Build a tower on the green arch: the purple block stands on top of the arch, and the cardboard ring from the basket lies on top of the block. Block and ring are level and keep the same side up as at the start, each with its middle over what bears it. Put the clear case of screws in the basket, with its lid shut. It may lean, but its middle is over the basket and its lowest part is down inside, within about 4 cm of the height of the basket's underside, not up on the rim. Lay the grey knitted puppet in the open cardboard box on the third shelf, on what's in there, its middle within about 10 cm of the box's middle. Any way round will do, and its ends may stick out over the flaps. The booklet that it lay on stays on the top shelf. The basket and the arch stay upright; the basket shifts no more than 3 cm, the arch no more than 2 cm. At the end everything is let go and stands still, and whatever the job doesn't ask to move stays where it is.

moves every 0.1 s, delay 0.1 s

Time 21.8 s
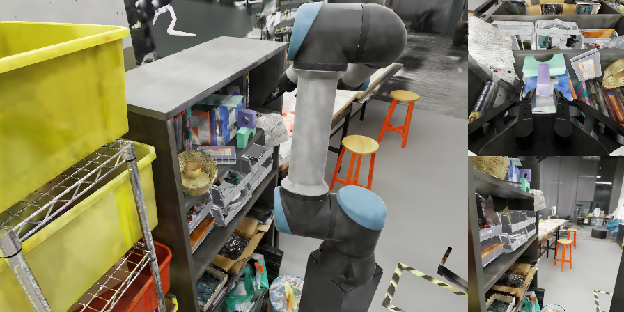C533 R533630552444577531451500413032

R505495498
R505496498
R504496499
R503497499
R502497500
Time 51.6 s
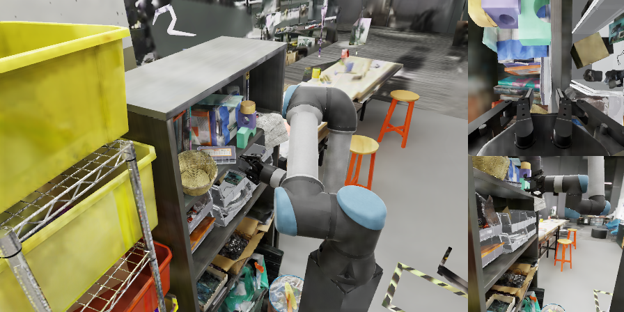C533 R507676513422501563500600499041

R497499503
R497499503
R497499503
R497499503
R497499503
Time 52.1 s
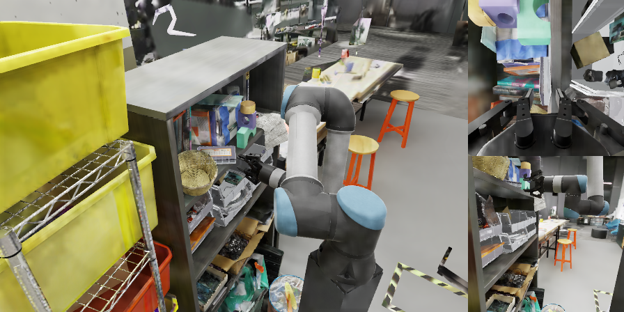C533 R506676514422501563500600499041

R497499503
R497499503
R497499503
R497499503
R497498503
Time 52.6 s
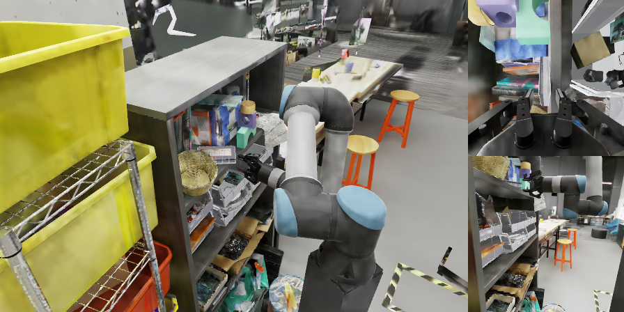C533 R505677514422501563500600499041

R497498503
R497498503
R497499503
R497499503
R497499503
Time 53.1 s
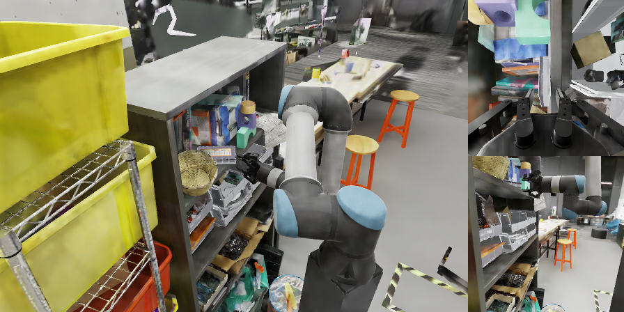C533 R504677515422501563500600499041

R497499503
R497499503
R497499503
R497498503
R497498503
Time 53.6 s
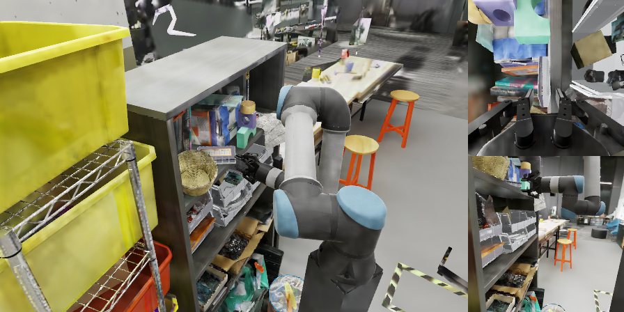C533 R503677516422501563500600499041

R496498503
R496499503
R496499504
R497499503
R498498503
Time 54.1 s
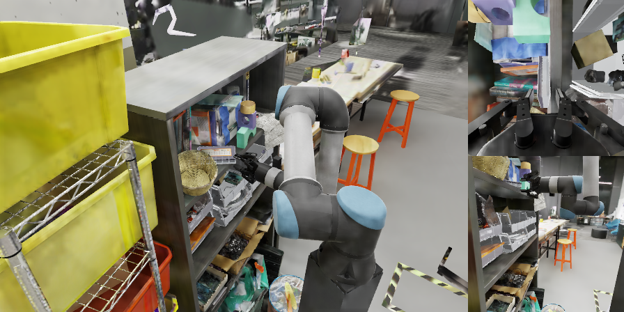C533 R502677516422501563500600499041

R499498502
R499498501
R500498501
R500498501
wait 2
R500499500501500500492
R500500500501500500492
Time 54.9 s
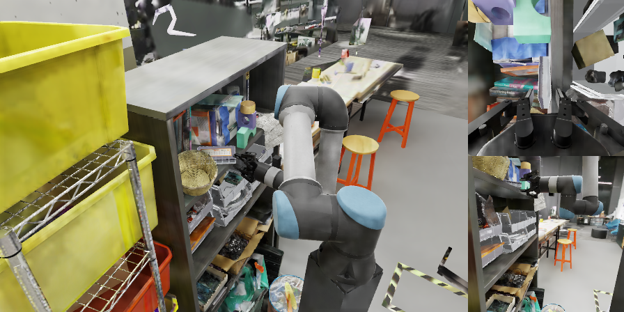C533 R502677517422501563500600499041

R500500500501500500492
hold
hold
hold
hold
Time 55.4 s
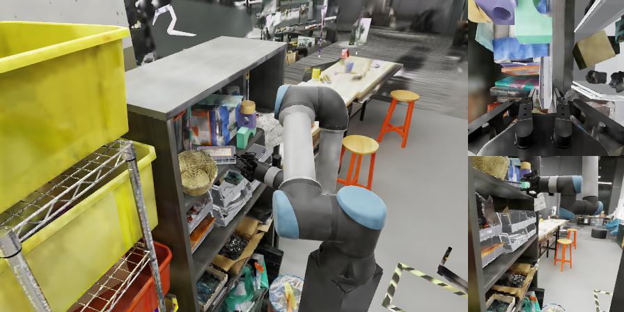C533 R502676517422500563500600500033

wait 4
R500500500500500500467
R500500500500500500467
R500500500500500500467
hold
R500500500500500500477
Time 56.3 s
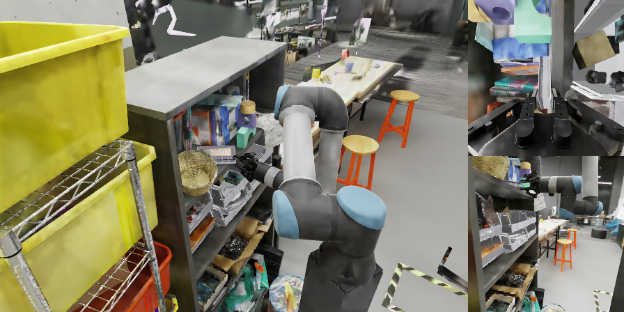C533 R502677517422500563500600500023

R500500500500500500476
R500500500500500500476
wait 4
R506498500
R511497499
R517495499
R520494499
R523494499
R524494500
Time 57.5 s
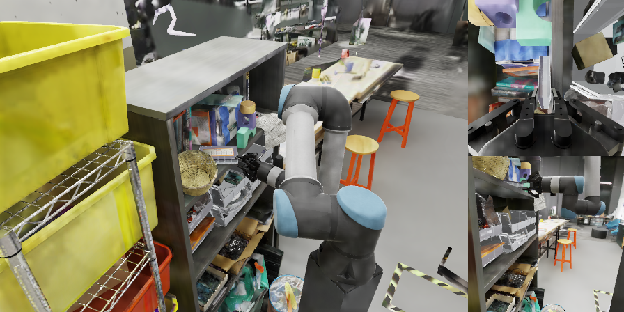C533 R505676516422500563500600500023

R525494500
R526494500
R526494500
R522494500
R532486497499500498490
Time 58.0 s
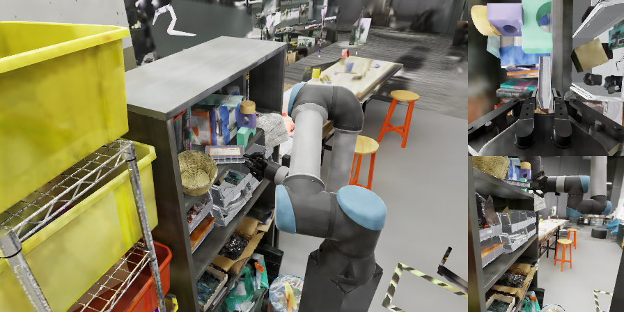C533 R512675516422500563500600500023

R542478494497500496490
R546462490494500492490
R548448486491500489490
R536455487492500490490
R524466489494500493490
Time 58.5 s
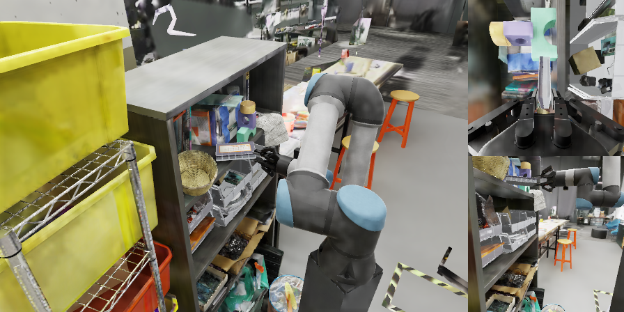C533 R523667515422508563506600495023

R513480492497500496490
R506489496
R503494498
R502496499
R502498500
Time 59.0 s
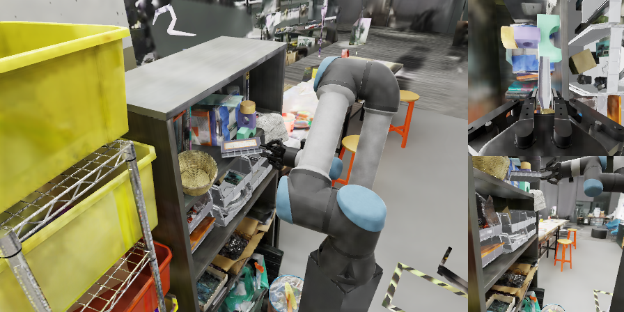C533 R527661512423514562511599491023

hold
hold
hold
hold
hold
R496480492501498498490
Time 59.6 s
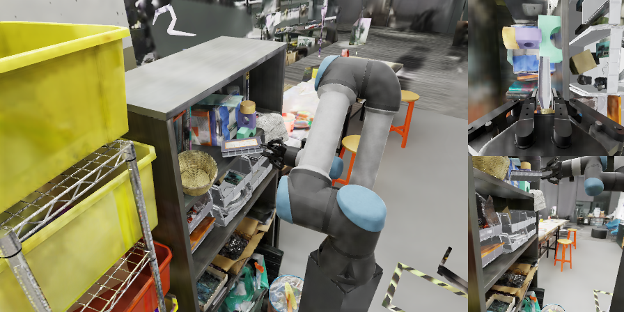C533 R528660512423514562511599491023

R492459484501496495490
R479446471503493491490
R467441461503491488490
R465454462503492488490
R467469466503493490490
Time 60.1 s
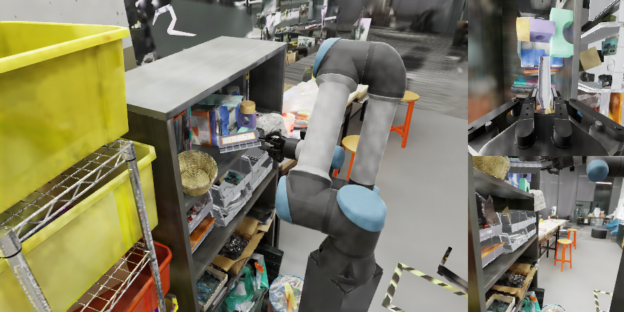C533 R524649507421518559517598494023

R471482472502494492490
R475490477502495494490
R477494480501496494490
R478496482501496495490
R479496482501496495490
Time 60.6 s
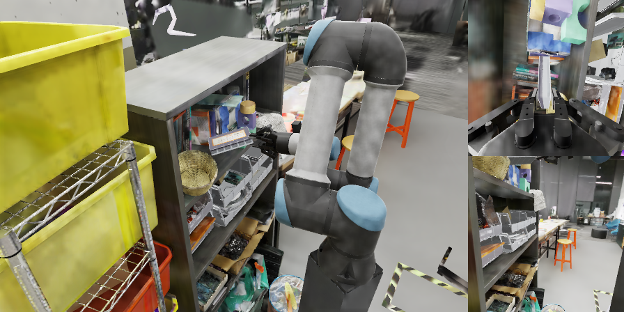C533 R516643499420523555526597498023

R480497484501496495490
R480497484501496495490
R480498484501496495490
R480498484501496495490
R479499483501496495490
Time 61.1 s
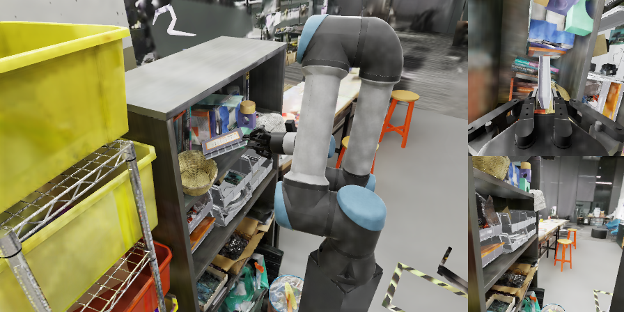C533 R511642495419526552531595500023

R479499483501496495490
R479499483501496495490
R479498483502496495490
R481499484501497495490
R481502485502497495490
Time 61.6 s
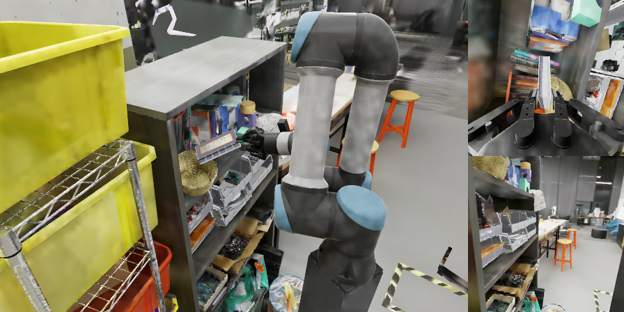C533 R505641490418530550535594503023

R480505486501497495490
R480507487501496495490
R479509487501496495490
R479510487501496495490
R479510488502496494490
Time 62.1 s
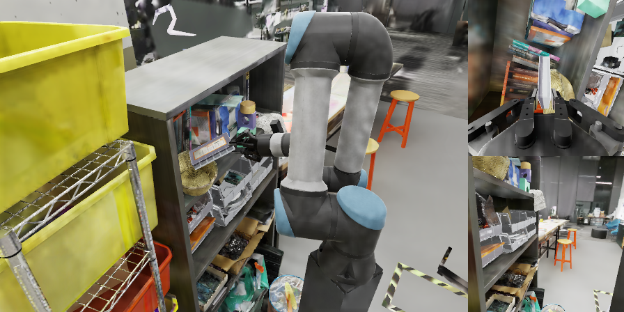C533 R499642486418533547540592505023

R482509490502496495490
R484511492501497496490
R487512493501497496490
R488513494501497497490
R490513495501498497490
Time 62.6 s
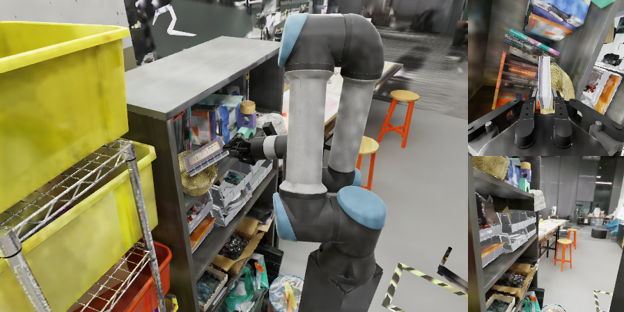C533 R494645484418536545544590508023

R490512496501498497490
R491511496501498497490
R492511497501498497490
R493510497
R493509497
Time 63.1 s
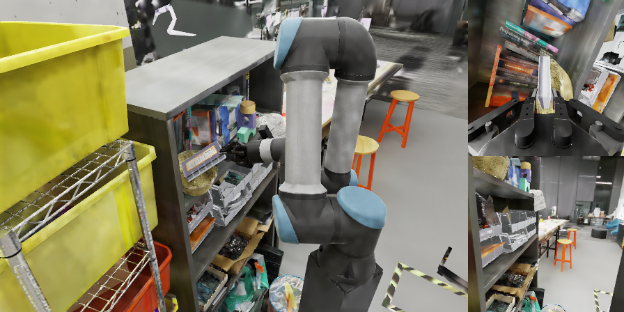C533 R492649483419538544546588510023

R494508497
R495506498
R496506498
R497506498
R498506498
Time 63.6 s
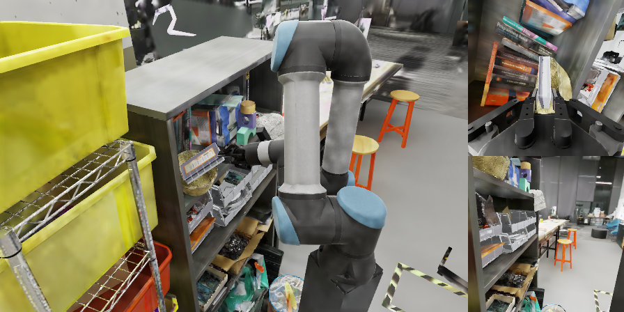C533 R490651482419538544547588510023

R498506498500499499490
R498506499
R498506499
R499506499
R499506499
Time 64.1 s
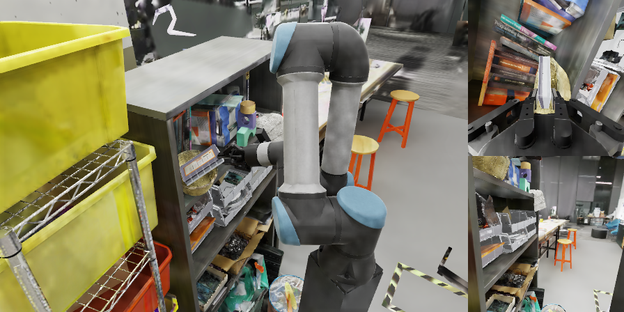C533 R490652482419539543547587511023

R499505498
R499505498
R499505498
R498505499
R498505499
